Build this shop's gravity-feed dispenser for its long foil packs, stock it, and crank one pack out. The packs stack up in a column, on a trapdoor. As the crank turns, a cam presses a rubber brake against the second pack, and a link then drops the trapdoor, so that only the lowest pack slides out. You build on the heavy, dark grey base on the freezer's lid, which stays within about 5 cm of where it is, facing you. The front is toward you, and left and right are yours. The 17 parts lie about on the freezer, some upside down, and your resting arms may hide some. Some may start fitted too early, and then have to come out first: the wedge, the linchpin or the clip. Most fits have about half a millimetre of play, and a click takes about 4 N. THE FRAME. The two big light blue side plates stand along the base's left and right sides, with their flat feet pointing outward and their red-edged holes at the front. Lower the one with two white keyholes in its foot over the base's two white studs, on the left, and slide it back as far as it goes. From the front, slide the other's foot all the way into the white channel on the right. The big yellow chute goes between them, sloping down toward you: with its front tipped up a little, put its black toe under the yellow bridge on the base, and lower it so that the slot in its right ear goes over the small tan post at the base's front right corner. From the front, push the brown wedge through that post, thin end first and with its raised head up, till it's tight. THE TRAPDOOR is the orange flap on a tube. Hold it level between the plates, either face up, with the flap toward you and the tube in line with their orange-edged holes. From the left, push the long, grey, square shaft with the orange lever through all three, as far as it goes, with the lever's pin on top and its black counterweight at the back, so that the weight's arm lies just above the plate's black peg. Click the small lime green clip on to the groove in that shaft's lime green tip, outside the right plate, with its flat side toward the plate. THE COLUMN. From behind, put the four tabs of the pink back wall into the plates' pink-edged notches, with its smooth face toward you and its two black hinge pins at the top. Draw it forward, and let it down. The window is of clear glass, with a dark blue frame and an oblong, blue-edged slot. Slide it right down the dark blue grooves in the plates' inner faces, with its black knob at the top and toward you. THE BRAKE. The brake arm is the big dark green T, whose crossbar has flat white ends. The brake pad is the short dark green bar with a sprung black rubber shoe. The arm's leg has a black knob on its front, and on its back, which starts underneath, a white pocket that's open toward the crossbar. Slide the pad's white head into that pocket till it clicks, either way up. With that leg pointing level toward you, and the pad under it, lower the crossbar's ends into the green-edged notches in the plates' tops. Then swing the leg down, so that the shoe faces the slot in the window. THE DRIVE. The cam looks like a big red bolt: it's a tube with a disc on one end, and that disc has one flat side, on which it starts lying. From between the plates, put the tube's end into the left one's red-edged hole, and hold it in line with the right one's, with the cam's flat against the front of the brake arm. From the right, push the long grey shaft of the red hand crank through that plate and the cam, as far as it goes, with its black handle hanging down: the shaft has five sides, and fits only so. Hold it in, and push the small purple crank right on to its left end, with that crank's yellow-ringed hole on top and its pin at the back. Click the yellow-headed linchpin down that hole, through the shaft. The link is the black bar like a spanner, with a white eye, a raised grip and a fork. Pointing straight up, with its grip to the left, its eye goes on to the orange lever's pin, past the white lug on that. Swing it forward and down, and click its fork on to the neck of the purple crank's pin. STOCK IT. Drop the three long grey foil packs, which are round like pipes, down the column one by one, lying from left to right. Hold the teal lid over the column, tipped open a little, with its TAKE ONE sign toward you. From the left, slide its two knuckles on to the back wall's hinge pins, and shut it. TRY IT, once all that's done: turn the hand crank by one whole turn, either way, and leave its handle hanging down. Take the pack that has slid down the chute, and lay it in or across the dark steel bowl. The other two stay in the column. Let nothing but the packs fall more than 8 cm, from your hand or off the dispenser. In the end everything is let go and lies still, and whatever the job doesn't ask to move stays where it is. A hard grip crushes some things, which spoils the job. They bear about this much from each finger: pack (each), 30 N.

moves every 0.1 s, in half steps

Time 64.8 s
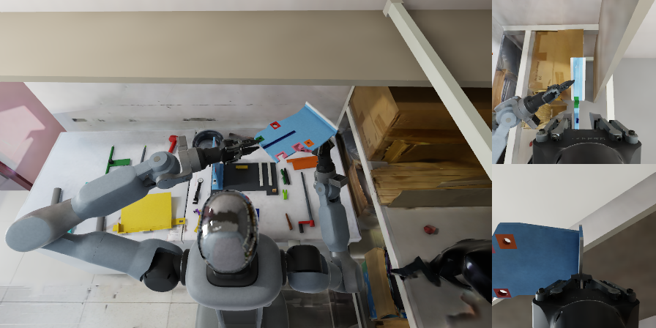C556 R563670410475413543583504556005e592773295 L509663378594507533506400502030e359664309

R508496499
R508496499
R508496499
R504498501
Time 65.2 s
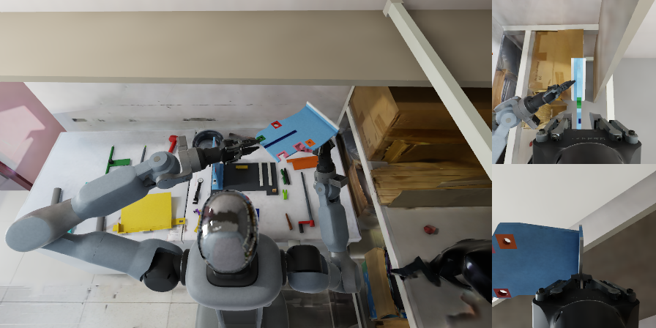C556 R564670409476413543583505556005e591773295 L509663378594507533506400502030e359664309

hold
hold
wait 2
L517504510
L530506518500500498500
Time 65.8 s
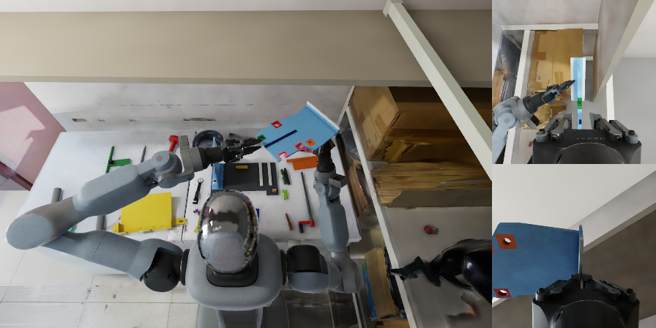C556 R564670409476413543582506556005e591773296 L512663379594506533506400502030e361662310

L529508522
L516504514
L513502510
L515502510
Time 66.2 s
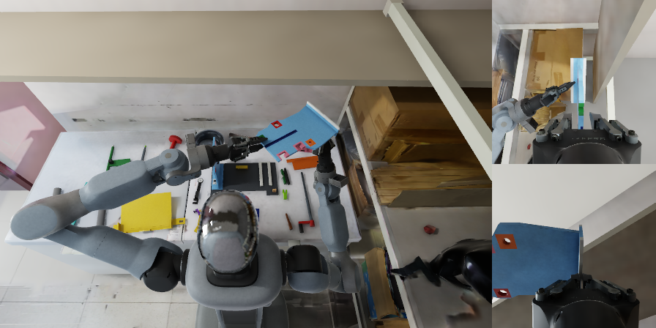C556 R564670409476413543582506556005e591773296 L516664381594506533506400502030e364658314

L517504508
L513502508
L511500507
L507500507
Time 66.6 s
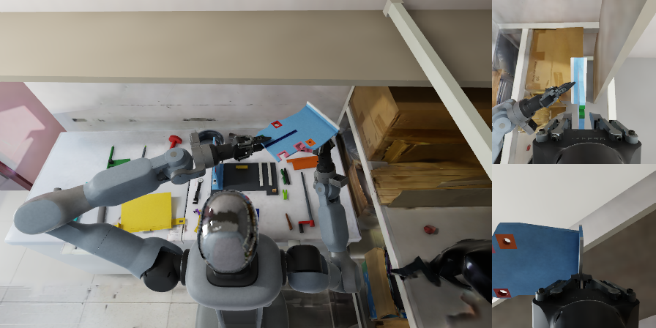C556 R564670409476413543582506556005e591773296 L519664382594506533506400502030e367655317

L507502505
L509502505
L507502505
L503500504
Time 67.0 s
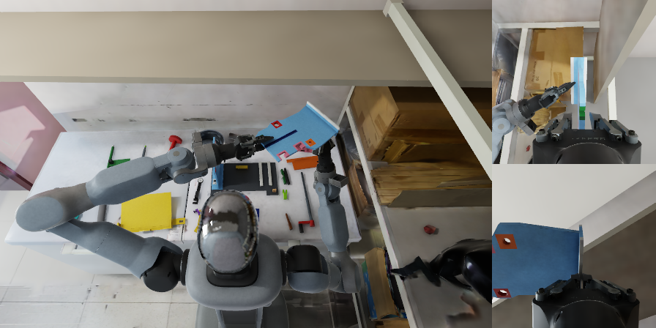C556 R564670409476413543582506556005e591773296 L520664383594506533506400502030e368654318

hold
L500500502500500498471
L500502502500500498471
L498504502500500500482
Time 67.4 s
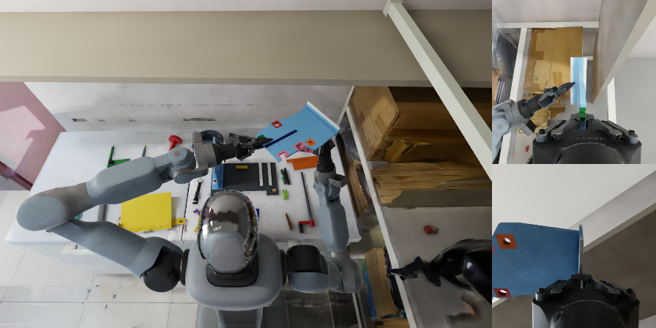C556 R564669409477413543582506556006e591773296 L521664383594505533505400502008e368654318

L498500502500500500493
L500500502500500500493
L500500502500500500493
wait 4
R500500500500500500514
R500500500500500500512
R500500500500500500509
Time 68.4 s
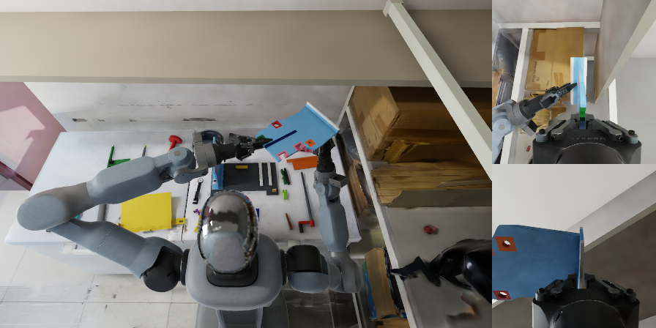C556 R564669409477413543582506556015e591773296 L520665383594506533506400502008e368654318

L500496498
hold
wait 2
R502512496
R503522492
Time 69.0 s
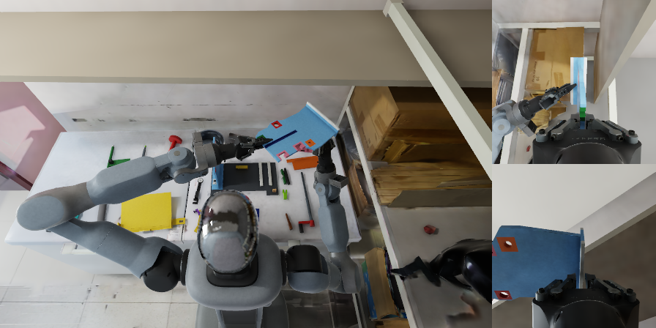C556 R564670408476413543582505556016e590774294 L520665383594506533506400502008e368654318

R508540485e467522472
R513550479e456528464
R517556480
R517554480
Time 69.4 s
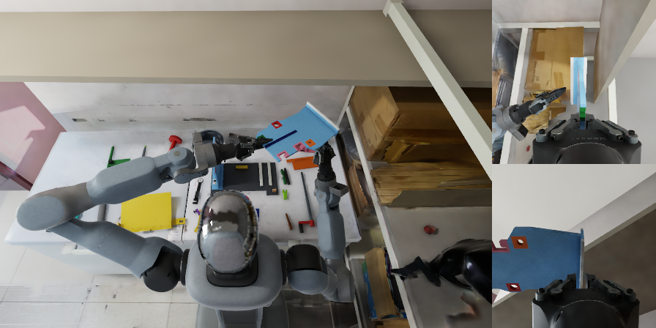C556 R566679404476413542582505557016e585777288 L521665383594506533505400502008e368654318

R505542493497502492500 L503506506492494497493
R493530505494504483500e487506490 L506514513487490494493
R485528508494504471500e501500494 L512528516479488493493
R483534508494504467500 L513536522471484492493
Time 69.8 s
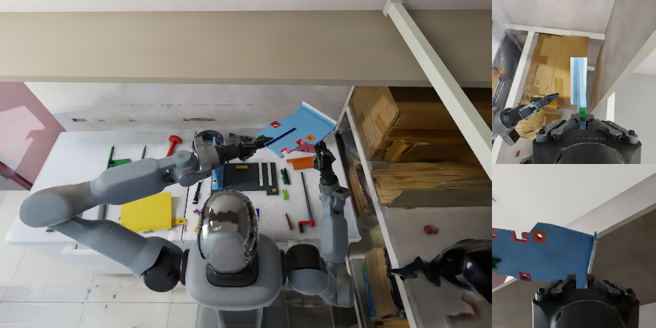C556 R565685403467417545583497555016e584778285 L521667386592505539500401512008e369653320

R482538512492504465500 L511538522471480492493
R480540514490504465500 L512538518473480493493
R482540512491504463500 L510540515473482493493
R483540510493502463500 L508540517471482492493
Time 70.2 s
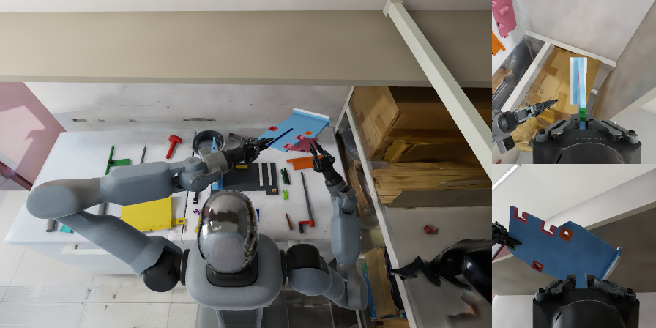C556 R560693406445433550581474554016e594771282 L523675392584510553488407536008e375649325

R485540510493502463500 L506538517471480492493
R484540512491502463500 L506538515473480493493
R485540510491502463500 L504540513475480493493
R487540510493500463500 L502540512473480493493
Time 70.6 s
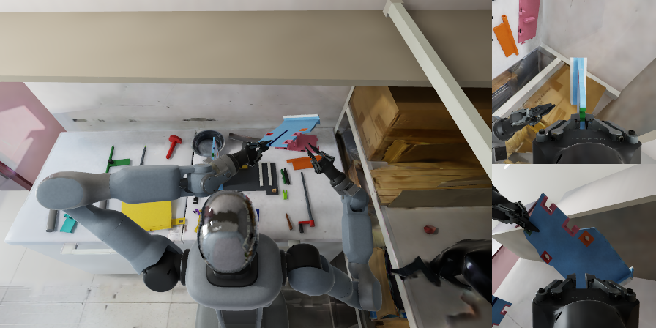C556 R556701407430453554571456555016e602763281 L523683397575517564475418552008e381646330

R489540511493500463500 L503540508473480493493
R491538511493502463500 L503538508475480493493
R491536511493500463500 L501538508475480493493
R491536511493498463500 L499538510473478493493
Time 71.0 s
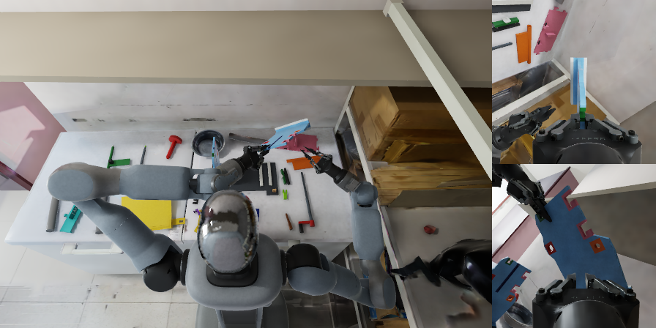C556 R553709409420477556557441557016e610753282 L521692399564528571461432562008e387643335

R494532515492500465500 L499534510475478493493
R494528517492500465500 L499534508475478493493
R492528515493498463500e544426518 L497534506475478493493
R492530513493496463500e544418518 L499530504475478491493
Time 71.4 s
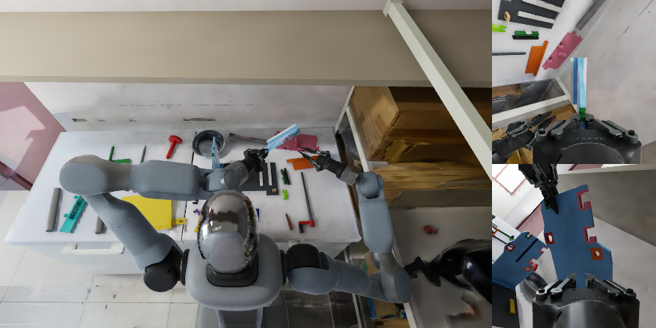C556 R551714412417502555539431561016e619740285 L519700401552540575446448566008e394640338

R496536514493498463500 L499528504475476491493
R498538512493500463500 L499530504477476493493
R499536508493498463500 L500528502477478493493
R498536504495498461500 L500528502475476493493
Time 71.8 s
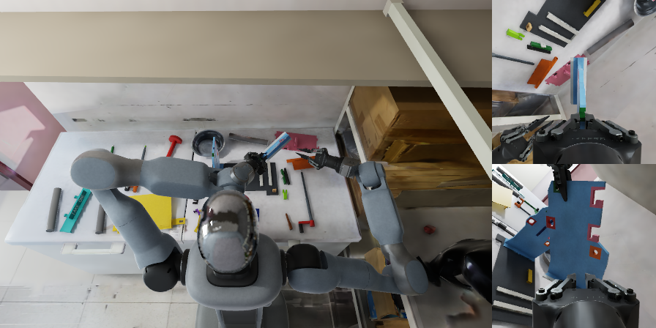C556 R551722415420527554518426564016e625725288 L517708401540553575431463563008e402638341

R501538504495498461500 L500526500475476493493
R500538500495498463500e519406510 L500524498477476491493
R504536501495500463500e513406508 L501522496477474493493
R502540496495498463500 L501524494474476495493
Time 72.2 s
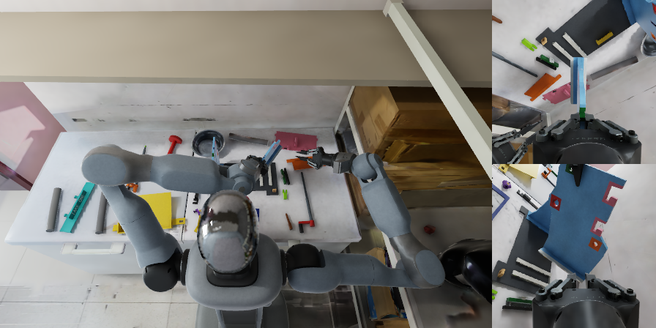C556 R552729415430550552497425567016e628709290 L516715399528566570419477554008e409636343

R501524496497498477500 L503520492477476493493e528504520
R500512498497500494500 L501518490477474493493e528506522
R502506500 L506520485474474495493
R502504500 L504516486476474495493
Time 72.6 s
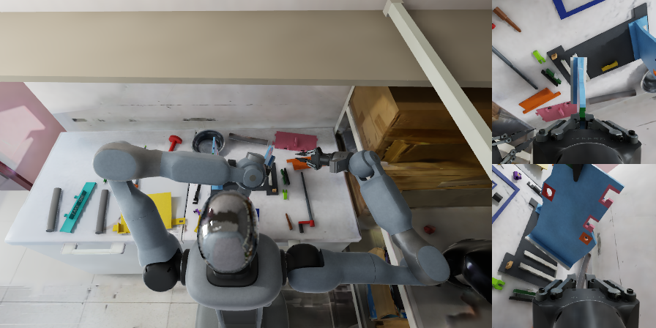C556 R551730415433554551492427567016e628703291 L514720396517578560409489540008e415636346

R502504502 L506516487476474495493
R502504502 L506518485474474495493
L508518485476474497493
L510518485476472497493
